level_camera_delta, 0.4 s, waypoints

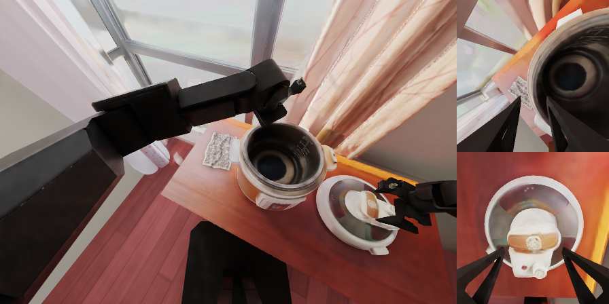R 487 511 87, -21 98 8, 43 2 90, 98. L 106 349 325, 14 95 29, 42 21 -88, 42. Base. Camera 624, -2 86 50, 100 2 0

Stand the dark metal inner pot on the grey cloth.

R485444485494487498499 L501500500500500500500 B500500499
